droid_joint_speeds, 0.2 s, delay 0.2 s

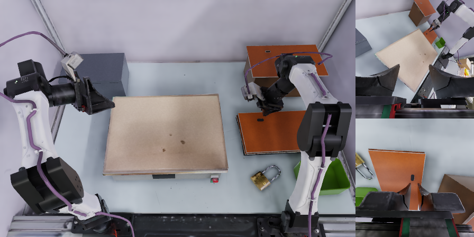R joints 2 122 108 -78 -25 -98, 406 -256 100, -4 42 -91, 99 15 2, 18. L joints 25 85 88 -75 67 38, 298 283 301, 51 -78 -36, -62 -62 48, 86. Camera -169 34 937, 54 3 -84, 4 -100 -2

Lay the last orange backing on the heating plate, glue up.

[0.01, 0.00, 0.00, 0.00, 0.00, 0.01, 0.79, 0.00, 0.00, 0.00, 0.00, 0.00, 0.00, 0.00]
